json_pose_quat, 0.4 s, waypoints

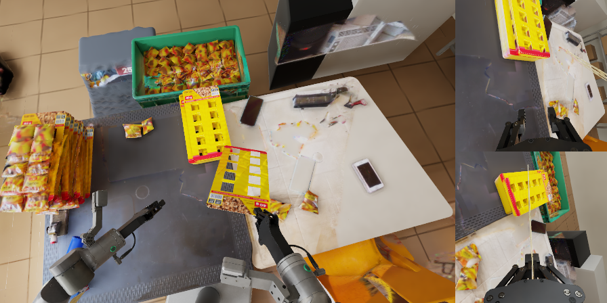R 460 -119 353, 67 43 -61, 68 -2 74, 2. L 446 178 216, 71 -43 -56, 14 -69 71, 33. Camera 431 -52 907, 30 5 -95, 14 -99 -1
{"right": {"position": [0.460, -0.119, 0.353], "rotation": [0.135, 0.575, 0.687, 0.423], "gripper": 0.002}, "left": {"position": [0.446, 0.178, 0.216], "rotation": [0.332, 0.857, 0.211, 0.332], "gripper": 0.033}}

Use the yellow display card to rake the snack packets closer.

{"right": {"position": [0.489, -0.018, 0.290], "rotation": [0.208, 0.488, 0.682, 0.504], "gripper": 0.000}, "left": {"position": [0.440, 0.168, 0.250], "rotation": [0.448, 0.774, 0.340, 0.290]}}
